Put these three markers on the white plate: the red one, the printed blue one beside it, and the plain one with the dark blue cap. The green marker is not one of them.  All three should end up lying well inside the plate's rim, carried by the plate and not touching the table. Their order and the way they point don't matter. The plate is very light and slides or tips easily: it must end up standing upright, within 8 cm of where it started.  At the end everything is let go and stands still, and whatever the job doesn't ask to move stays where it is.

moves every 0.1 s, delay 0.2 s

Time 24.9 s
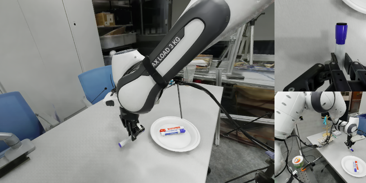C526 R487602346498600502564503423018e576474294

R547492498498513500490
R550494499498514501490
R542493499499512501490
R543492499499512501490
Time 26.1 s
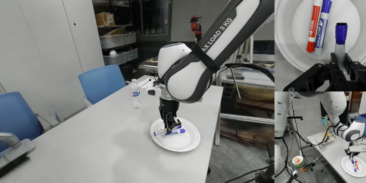C526 R526601352501600501530501405018e591459292

R514512496499508501490
R508513496499507501490
R505514497499506501490
R503515499499505501490
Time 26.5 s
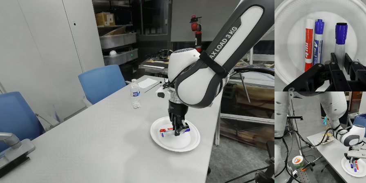C526 R536605353501600501519500402018e593458293

R502513501499504501490
R501512501
R500511501
R499510501
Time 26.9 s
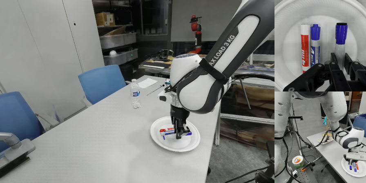C526 R537609352501600500514500401018e591460294

R498510501
R497508501
R497505501
R496502502
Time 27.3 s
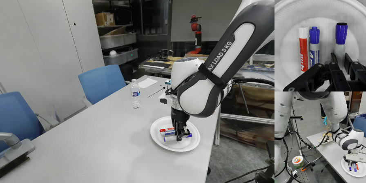C526 R538612352501600500513500401019e590461295

R496501502
R496500502
R496500502
R496500502
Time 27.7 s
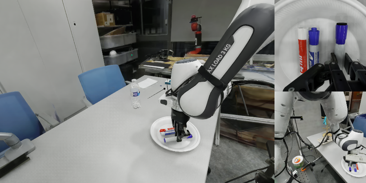C526 R538614352501600500513500401019e590462295

R496501501
R497501500
R498501499
hold
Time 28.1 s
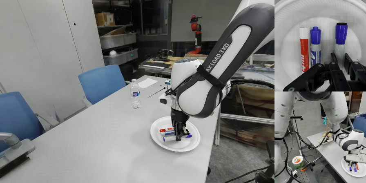C526 R538613353500600500512500401019e590462296

hold
hold
hold
hold
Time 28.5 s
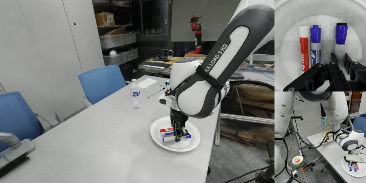C526 R537614353500600500512500401019e590462296

hold
hold
hold
R501499499500500500514
R501499499500500500513
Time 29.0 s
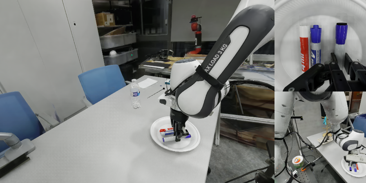C526 R537614353500600500513500401019e590462296

R501499499500500500513
R501499499500500500506
hold
hold
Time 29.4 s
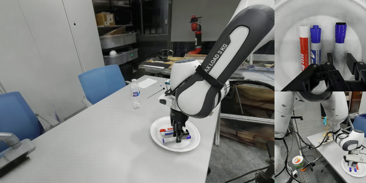C526 R537614353500600500513500401032e590462296

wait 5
R501489499
R501479499
R500460499500500500540
R501444499500500500540
R502434499501500500540
R505430499501500500540
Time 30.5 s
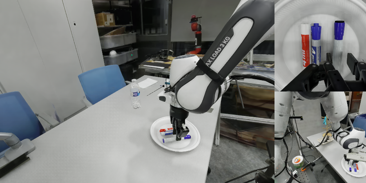C526 R537611353500600499513499401034e591461295

R508442498502500499538
R510455499502500499529
R510475499502500498521
R510490501502500497512
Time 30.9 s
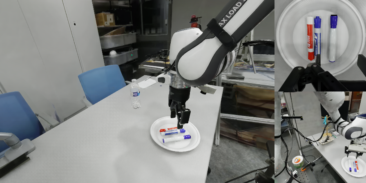C526 R535589352498600498513498401073e600452287

R509499502502500497500
R508503503503500497500
R507503504503500497500
R506502505503500498500
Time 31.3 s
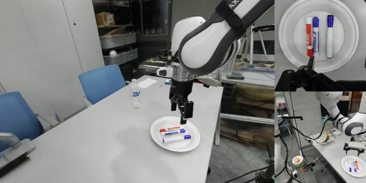C526 R536585351498600497513498401089e603449284

R503501504503501498500
R501500503
hold
R498500500
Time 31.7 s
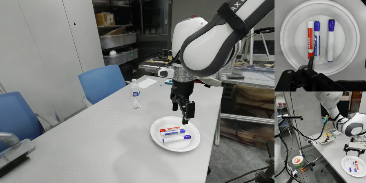C526 R537585352500600499514499401089e603449284

hold
hold
hold
hold
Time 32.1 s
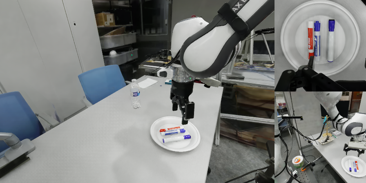C526 R537585352501600500513500401089e603449284

hold
hold
hold
hold
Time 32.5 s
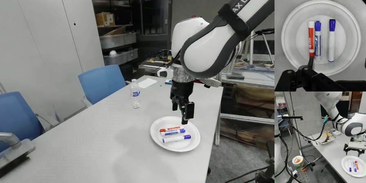C526 R537585352500600500513500401089e603449284

hold
hold
hold
hold
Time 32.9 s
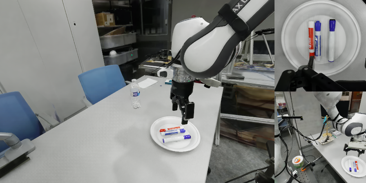C526 R537585352500600500513500401089e603449284

hold
hold
hold
hold
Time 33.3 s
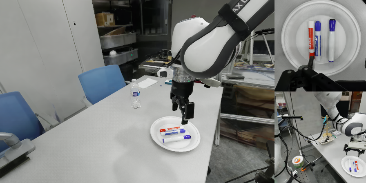C526 R537585352500600500513500401089e603449284

done
